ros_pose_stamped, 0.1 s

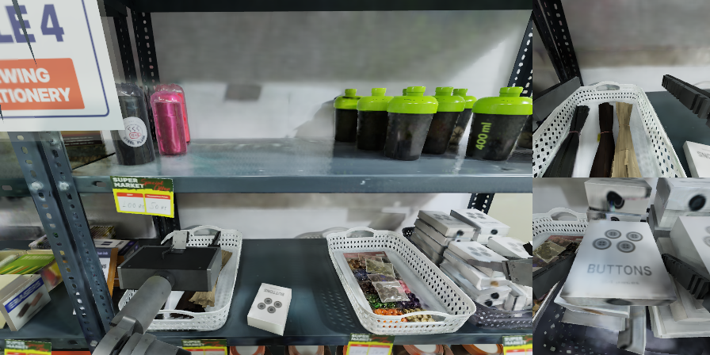R 601 -554 128, 85 15 -50, 16 -99 -3, 92. L 611 169 198, 99 -4 -14, -4 -100 0, 92. Base. Camera 129 0 516, 94 0 -33, 0 -100 -1
right_pose: {position: {x: 0.6011, y: -0.5541, z: 0.1277}, orientation: {x: -0.864, y: -0.061, z: -0.498, w: 0.051}}
right_gripper: {position: 0.0919}
left_pose: {position: {x: 0.6107, y: 0.1688, z: 0.1976}, orientation: {x: 0.756, y: -0.014, z: 0.654, w: 0.014}}
left_gripper: {position: 0.0920}
base: {forward: 0.0000, left: 0.0000, turn_left: 0.000}

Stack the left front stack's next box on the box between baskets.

right_pose: {position: {x: 0.6029, y: -0.5539, z: 0.1247}, orientation: {x: -0.864, y: -0.065, z: -0.497, w: 0.045}}
right_gripper: {position: 0.0920}
left_pose: {position: {x: 0.6107, y: 0.1688, z: 0.1977}, orientation: {x: 0.757, y: -0.015, z: 0.654, w: 0.014}}
